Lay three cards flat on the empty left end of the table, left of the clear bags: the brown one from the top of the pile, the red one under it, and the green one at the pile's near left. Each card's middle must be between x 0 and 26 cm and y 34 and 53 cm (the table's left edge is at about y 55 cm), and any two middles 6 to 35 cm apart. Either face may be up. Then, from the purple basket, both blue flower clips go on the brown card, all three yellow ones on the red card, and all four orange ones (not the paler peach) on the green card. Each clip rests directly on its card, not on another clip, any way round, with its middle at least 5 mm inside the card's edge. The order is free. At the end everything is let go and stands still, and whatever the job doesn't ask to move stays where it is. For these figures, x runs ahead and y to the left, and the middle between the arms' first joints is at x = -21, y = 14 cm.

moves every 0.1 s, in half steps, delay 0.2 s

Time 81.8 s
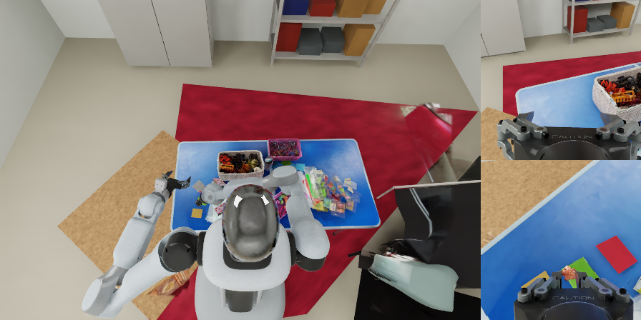C563 R445852363465592517562509578021e559754355 L431800387524559577595500470101e390750241

R500508500
R500508500
R500510500
R500512500
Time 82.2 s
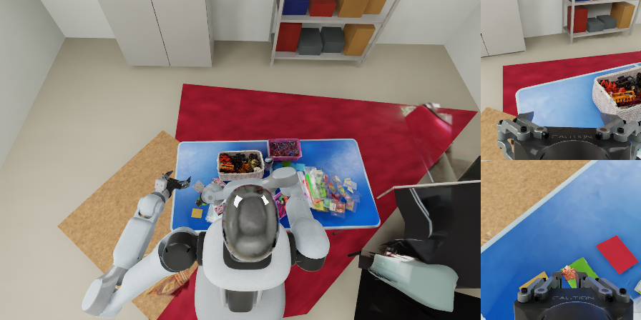C563 R445854363465592517562509578021e558755354 L431800387524559577595500470101e390750241

R500508500
R500508498
R498510500
R500510500
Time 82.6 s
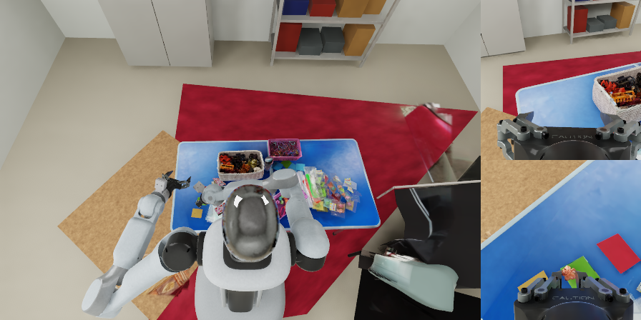C563 R445856363465592517562509578021e558757352 L431800387524559577595500470101e390750241

R500508498
R500508502
R500510500
R500508500
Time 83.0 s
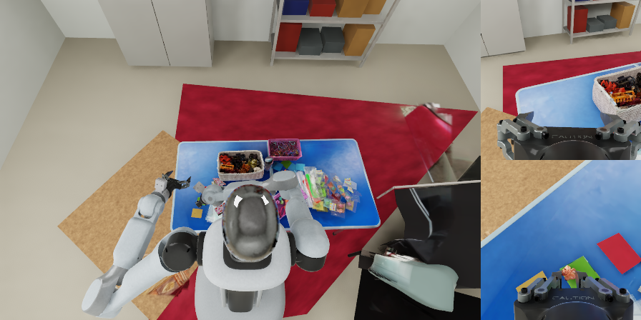C563 R445858363465592517562509578021e558759351 L431800387524559577595500470101e390750241

R500508498
R500500500
R500500500
hold
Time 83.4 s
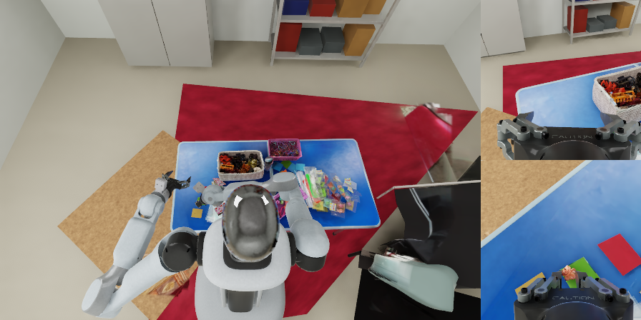C563 R444858364464592517562509578021e558761350 L431800387524559577595500470101e390750241

hold
hold
hold
R502500500500500500514
